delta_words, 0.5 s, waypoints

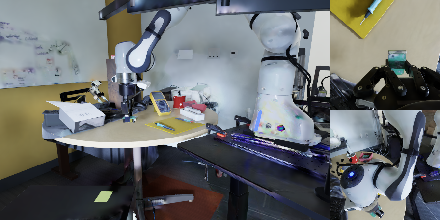R -173 246 948, 1 100 2, -8 2 -100, 43. Camera 304, 0 21 98, 100 1 0

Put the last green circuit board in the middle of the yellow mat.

R right 188 up 1 away 73 tipnear 1 cw 35 tipleft 1 close 41
